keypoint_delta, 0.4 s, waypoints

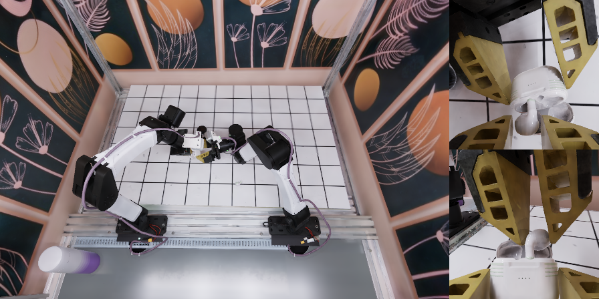R -134 844 469, -97 1 -26, -26 1 97, 45. L -163 815 471, 35 92 17, -6 21 -98, 15. Camera 947, -2 87 49, 100 2 0

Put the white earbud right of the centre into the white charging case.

R500500500497499513504499486 L507507502500499504499501495
